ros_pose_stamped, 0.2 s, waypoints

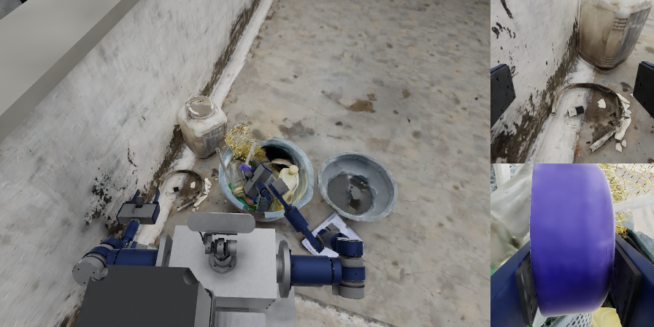R 540 -81 334, 74 20 -64, 63 -54 55, 33. L 384 394 367, 93 0 -38, 1 -100 3, 86. Camera -182 -49 1554, 53 0 -85, 3 -100 2
right_pose: {position: {x: 0.5396, y: -0.0809, z: 0.3335}, orientation: {x: 0.779, y: 0.464, z: 0.406, w: 0.113}}
right_gripper: {position: 0.0333}
left_pose: {position: {x: 0.3839, y: 0.3939, z: 0.3671}, orientation: {x: 0.830, y: 0.014, z: 0.557, w: 0.011}}
left_gripper: {position: 0.0860}

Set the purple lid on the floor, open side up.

right_pose: {position: {x: 0.5386, y: -0.0766, z: 0.3365}, orientation: {x: 0.786, y: 0.455, z: 0.407, w: 0.098}}
right_gripper: {position: 0.0000}
left_pose: {position: {x: 0.3838, y: 0.3941, z: 0.3671}, orientation: {x: 0.830, y: 0.015, z: 0.557, w: 0.011}}
